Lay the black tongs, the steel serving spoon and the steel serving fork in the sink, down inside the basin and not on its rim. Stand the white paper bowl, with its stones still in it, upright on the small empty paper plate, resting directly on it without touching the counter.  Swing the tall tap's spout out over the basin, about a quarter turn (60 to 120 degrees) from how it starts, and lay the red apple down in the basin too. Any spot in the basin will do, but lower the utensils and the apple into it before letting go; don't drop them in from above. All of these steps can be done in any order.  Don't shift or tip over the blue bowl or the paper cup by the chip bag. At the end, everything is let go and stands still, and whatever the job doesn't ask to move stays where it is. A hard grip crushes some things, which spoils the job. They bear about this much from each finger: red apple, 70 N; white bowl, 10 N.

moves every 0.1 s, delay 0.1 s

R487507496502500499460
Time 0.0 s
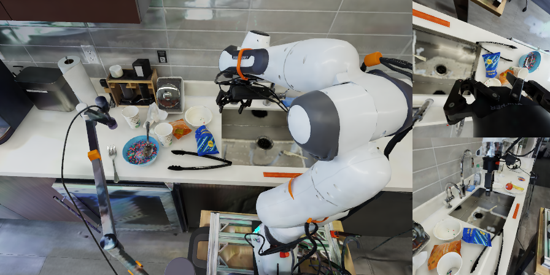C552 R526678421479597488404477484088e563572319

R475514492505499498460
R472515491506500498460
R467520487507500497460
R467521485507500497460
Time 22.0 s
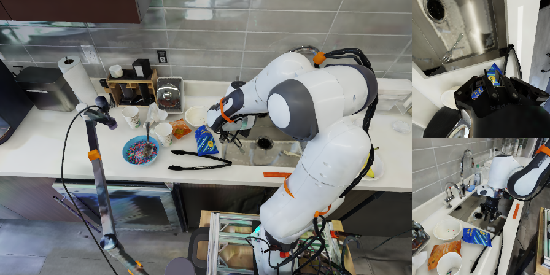C552 R519718415490599505468501405030e557576332

R467487464500486497500
R466489465500486497500
R467491466499487496500
R466494467499487496500
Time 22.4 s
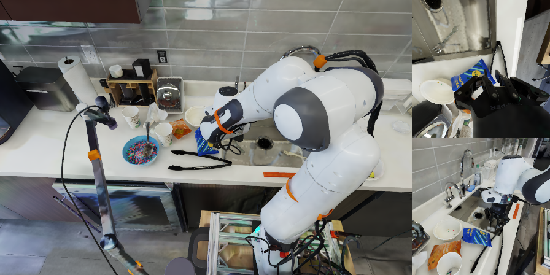C552 R510717403494600503482502402030e557574327

R466497468499487496500
R468498471499488497500
R475498479499491498500
R479501485499493498500
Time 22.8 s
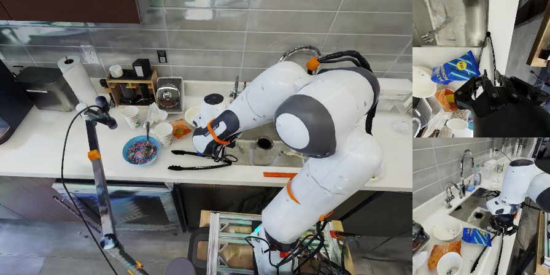C552 R502718393497600501495501400030e556574325

R483503490499494498500
R484505493499495498500
R484507494499496499500
R484508496499497499500
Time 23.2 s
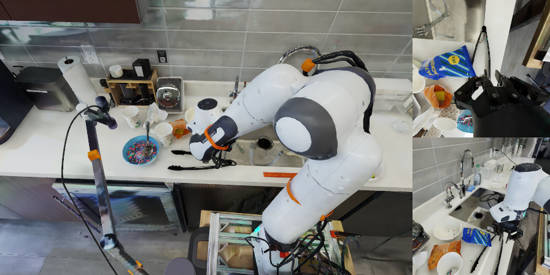C552 R499720388499600501501501400030e555574324

R484507498499497500500
R484507500
R484506501500497500500
R483506502
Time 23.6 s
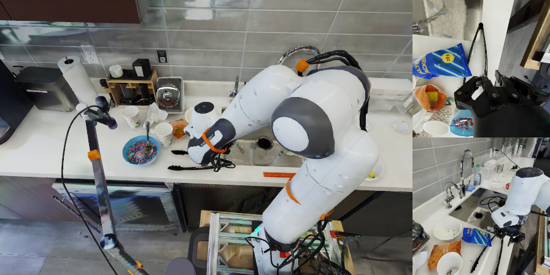C552 R498722386501600499503499400030e553574325

R483505504
R483503506
R484501508
R485500509
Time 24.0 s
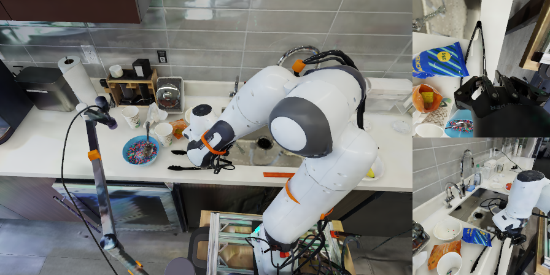C552 R498723384502600499505499400030e552575326

R485500510
R487500509
R491501506
R495501504
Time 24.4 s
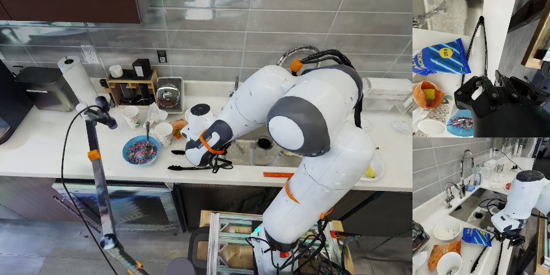C552 R494723386500600500505500400030e551575327

R498501502
hold
hold
R502499499
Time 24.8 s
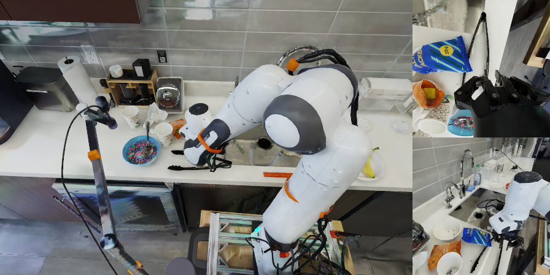C552 R493723387500600500505500400030e550576328

R502499499
R502499499
R502499499
R502499499
R502499499
R502499499
R502499499
R501499498
R501499498
R501499499
R501498499
R501498500
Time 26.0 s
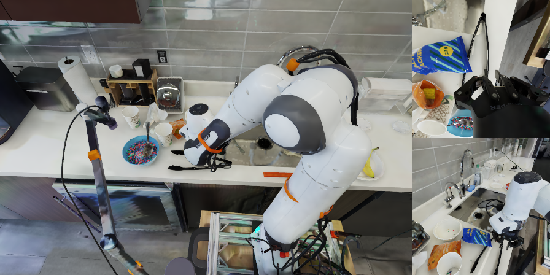C552 R494724387500600500505500400030e550576328

R501498500
hold
hold
hold
hold
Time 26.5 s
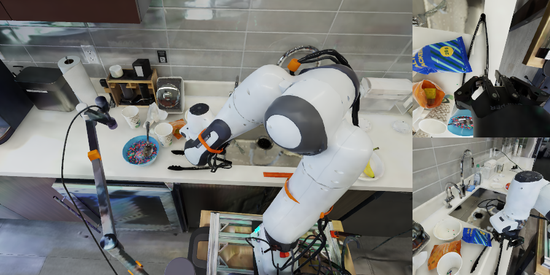C552 R494723387500600500505500400030e551575328

hold
R489510501
R481517501
R475522501500501500500
R476528502
R480530503
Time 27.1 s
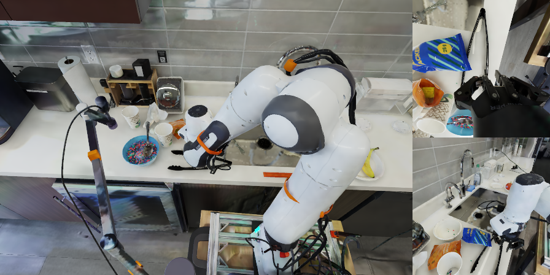C552 R490726386499600501504501400030e548577330

R484530505
R487527505
R488523505
R489520505
